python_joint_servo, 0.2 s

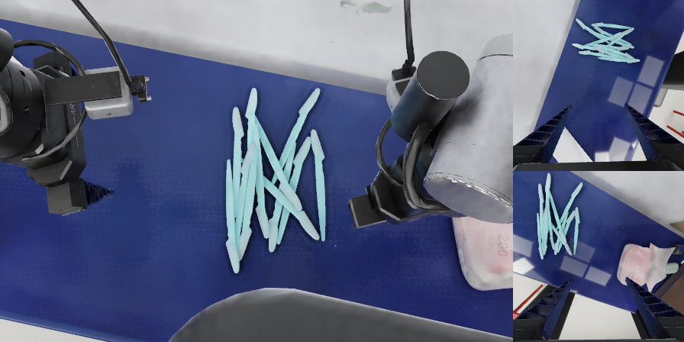R joints -67 -48 59 -113 -71 93 -40, 317 -117 147, 6 3 -100, 45 -90 0, 102. L joints -15 74 -18 -122 78 68 118, 310 238 143, 15 -37 -91, -92 -38 0, 102. Camera 134 21 879, 24 5 -97, 21 -98 0
right.servo_j([-1.167, -0.840, 1.038, -1.975, -1.244, 1.618, -0.696])
right.gripper.move(0.102)
left.servo_j([-0.260, 1.287, -0.311, -2.136, 1.366, 1.189, 2.061])
left.gripper.move(0.102)

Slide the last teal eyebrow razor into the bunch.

right.servo_j([-1.178, -0.843, 1.053, -1.977, -1.250, 1.607, -0.693])
right.gripper.move(0.103)
left.gripper.move(0.103)
